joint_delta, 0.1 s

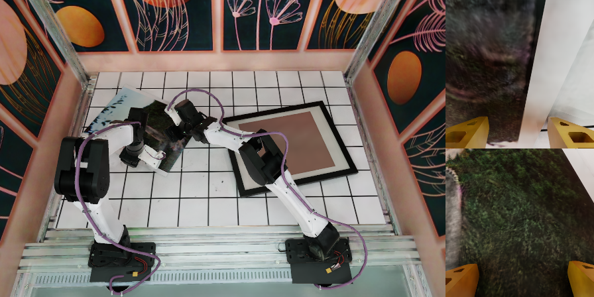R joints 46 151 121 -11 -3 -3, 477 172 14, 50 56 -66, 75 -67 0, 67. L joints -6 104 61 -36 -14 107, 348 308 15, 19 23 -95, -92 39 -9, 42. Camera -165 1 948, 50 -1 -87, -2 -100 0

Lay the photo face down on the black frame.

R502519503473496497501 L495509521523525489499
